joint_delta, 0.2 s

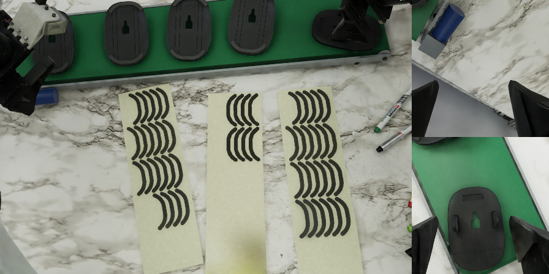R joints 5 145 136 -52 -47 -56, 564 -158 95, 28 76 -59, 95 -31 4, 87. L joints 14 116 113 -81 11 57, 379 403 149, 13 -14 -98, -70 -72 1, 86. Camera 4 0 852, 38 10 -92, 4 -99 -9

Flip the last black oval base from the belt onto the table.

R500504496514487494501 L514502528484530522501
